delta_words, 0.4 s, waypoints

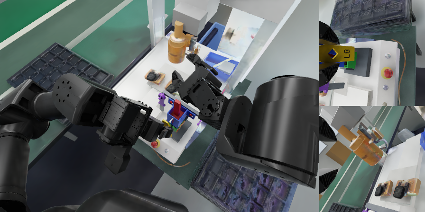R 70 379 312, -20 44 87, -64 62 -46, 46. L 15 517 172, 42 88 24, -78 21 59, 33. Camera 711, 0 90 44, 100 0 0

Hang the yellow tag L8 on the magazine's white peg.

R right 0 open 2 L right 8 away 11 tipleft 1 close 10
